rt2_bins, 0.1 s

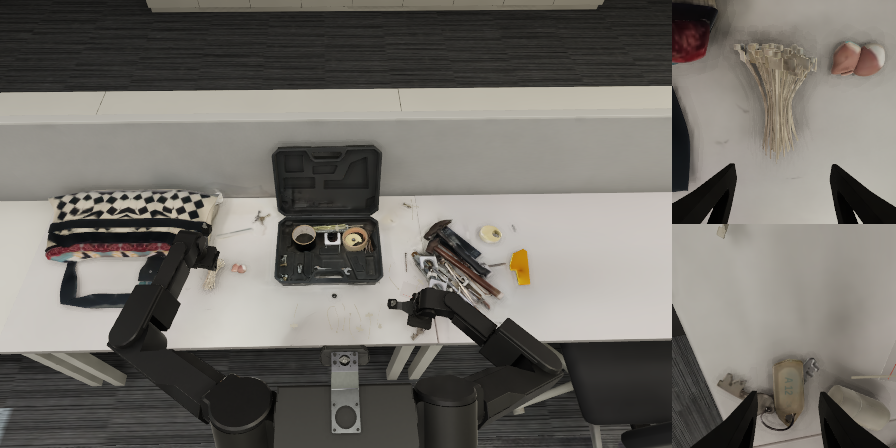R 339 -242 37, 7 8 -99, 98 -21 5, 40. L 505 431 100, 2 -1 -100, -17 -99 1, 61. Camera -128 25 1306, 55 -2 -84, -2 -100 1

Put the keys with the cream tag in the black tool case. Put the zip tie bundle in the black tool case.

0 129 127 126 127 127 128 154 130 128 118 128 128 126 101
